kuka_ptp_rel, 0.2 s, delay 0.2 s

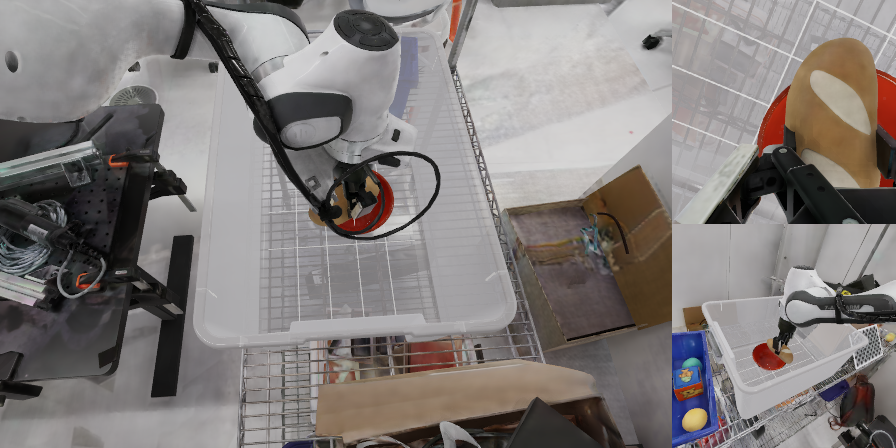R joints -24 63 37 -68 -38 117 -10, 742 1 108, -5 -1 -100, -45 90 1, 56. Camera 719 -352 708, 1 45 -89, 100 -3 0

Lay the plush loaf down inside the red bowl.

PTP_REL {A1 0.28, A2 -0.01, A3 -0.21, A4 0.16, A5 -0.02, A6 -0.17, A7 0.02}
GRIP(14.9)
